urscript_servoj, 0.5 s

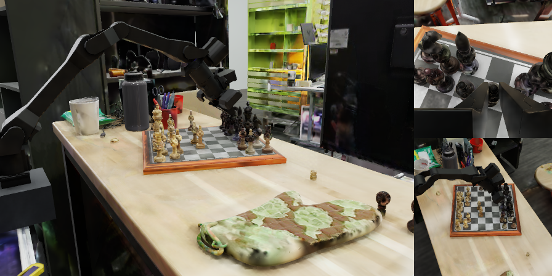R joints -4 135 117 -32 1 0, 609 -44 102, 63 -5 -77, -8 -100 1, 8. Camera -15 -892 324, 51 81 -28, 84 -54 -1
servoj([-0.0697, 2.3598, 2.0347, -0.5598, 0.0110, 0.0006])
rq_move(232)

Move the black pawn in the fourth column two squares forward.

servoj([-0.0670, 2.3085, 1.9671, -0.5406, 0.0089, 0.0062])
rq_move(254)
